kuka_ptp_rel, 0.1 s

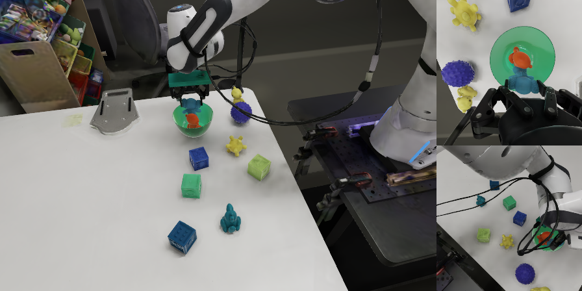R joints -16 54 -22 -92 26 140 48, 544 -391 95, -2 1 -100, 99 -13 -2, 71. Camera 611 400 726, -14 -66 -74, -98 21 0

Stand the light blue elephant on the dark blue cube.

PTP_REL {A1 1.23, A2 -2.37, A3 -1.02, A4 -1.21, A5 -0.47, A6 -1.30, A7 0.35}
GRIP(32.1)
